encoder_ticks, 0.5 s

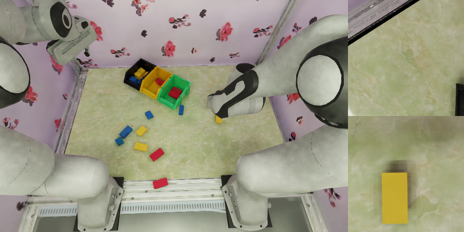R joints 1 -4 7 -167 1 163 57, 339 -260 117, 0 0 -100, -9 -100 0, 56. L joints -6 -5 14 -129 -1 124 -4, 500 380 311, 0 -3 -100, 85 -53 1, 37. Camera -115 1 851, 51 -1 -86, -2 -100 0
2063,2004,2128,153,2061,3899,2699,56,1984,1992,2211,579,2038,3456,2003,37

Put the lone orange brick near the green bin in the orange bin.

2063,2004,2128,153,2061,3899,2699,56,1991,1992,2210,582,2066,3455,2015,38
